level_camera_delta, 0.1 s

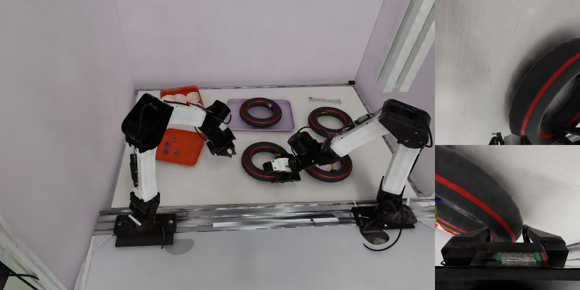R 208 911 748, -65 74 16, 19 36 -92, 43. L 55 867 822, 50 86 9, 81 -50 32, 11. Camera 939, 0 71 71, 100 0 0

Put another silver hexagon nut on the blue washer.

R502503498499499498491 L597475502517504460489
